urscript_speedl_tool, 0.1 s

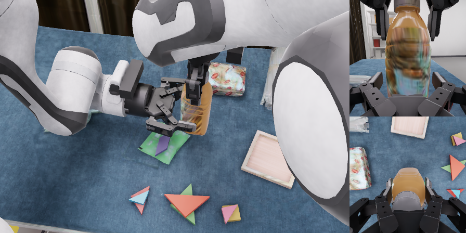R 49 627 549, 2 100 1, -25 2 -97, 56. L 49 704 549, 97 0 -23, -23 -1 -97, 85. Camera 820, 0 80 60, 100 0 0

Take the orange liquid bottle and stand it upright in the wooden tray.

speedl(in_tool([0.089, 0.005, 0.002, -0.02, 0.08, 0.00]), a=5) # right
rq_move(207) # right
speedl(in_tool([0.004, -0.001, -0.089, 0.00, 0.00, 0.00]), a=5) # left
rq_move(0) # left
